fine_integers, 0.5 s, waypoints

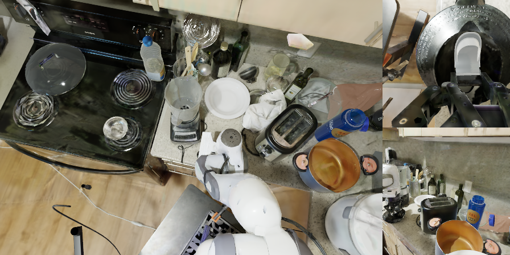R 365 234 53, 0 0 -100, 91 42 0, 39. Camera 107 213 1213, 24 18 -95, 58 -81 0
36452,23392,5287,16936,26456,-12,3870

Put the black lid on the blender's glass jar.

36620,23987,23824,16940,26450,6,25
